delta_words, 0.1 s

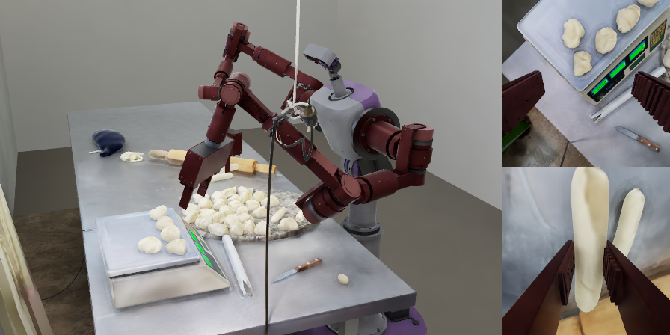R -102 762 2080, 0 100 0, -63 0 78, 22. L -146 560 1317, -34 93 16, 42 0 91, 80. Camera 827, 0 34 94, 100 0 0

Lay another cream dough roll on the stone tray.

R left 1 tipaway 0 close 2 L left 3 up 1 tipaway 0 open 1
